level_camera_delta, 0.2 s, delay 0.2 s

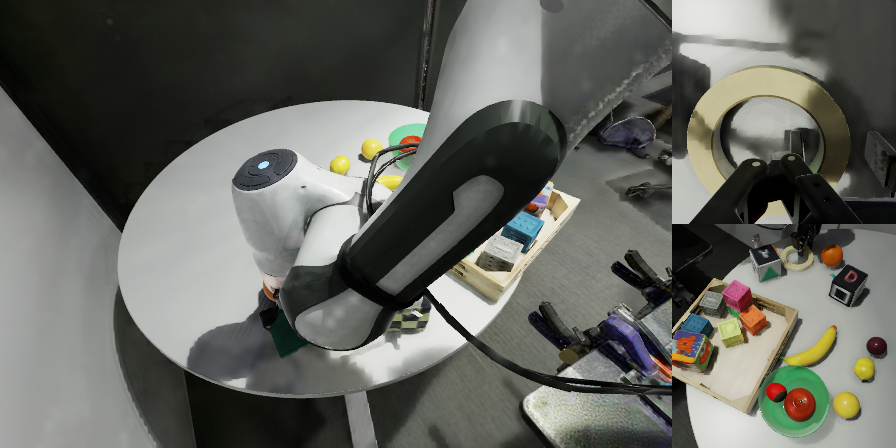R -87 530 268, 1 100 0, -90 1 -43, 51. Camera 547, -6 72 70, 100 9 0

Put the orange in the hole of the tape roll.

R499478504500500500537
